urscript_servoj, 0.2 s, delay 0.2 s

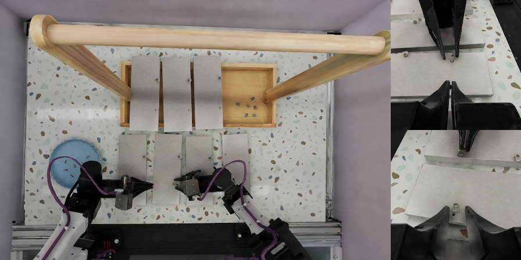R joints 35 106 25 54 -58 -22, 194 0 35, -10 97 -24, 100 10 -2, 21. L joints -13 86 24 12 76 49, 198 94 73, -7 -98 -18, -100 7 2, 4. Camera 378 -20 900, 1 -6 -100, -2 -100 5
servoj([0.6083, 1.8507, 0.4396, 0.9501, -1.0088, -0.3861]) # right
rq_move(192) # right
servoj([-0.2314, 1.5044, 0.4172, 0.2013, 1.3220, 0.8565]) # left
rq_move(242) # left

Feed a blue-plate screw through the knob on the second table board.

servoj([0.6076, 1.8220, 0.4411, 0.9205, -1.0122, -0.3775]) # right
rq_move(241) # right
rq_move(255) # left
